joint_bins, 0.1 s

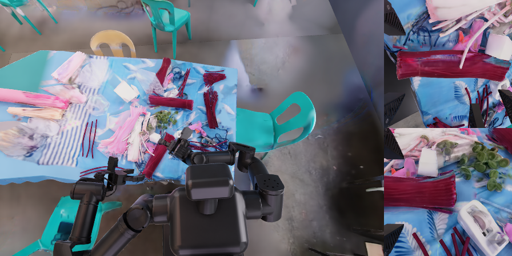R joints -45 -10 81 -110 -118 -36 -76, 353 183 92, 33 43 -84, -46 -71 -54, 100. L joints 66 46 58 -135 53 61 -45, 210 345 83, 24 -55 -80, -43 -80 42, 90. Camera -11 46 1232, 39 -2 -92, -7 -100 -1

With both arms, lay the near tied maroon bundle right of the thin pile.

129 129 128 129 128 128 129 236 128 128 127 128 128 128 128 214
